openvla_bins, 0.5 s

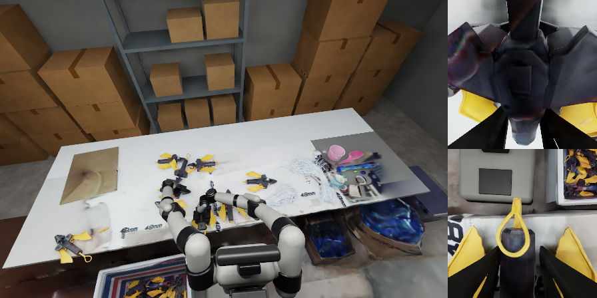R -123 464 1189, 8 86 50, -99 12 -4, 43. L -380 290 1345, -25 48 84, -10 85 -51, 32. Camera 1234, -2 -63 -77

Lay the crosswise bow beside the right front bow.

127 128 127 128 127 128 123 127 128 128 129 128 128 44
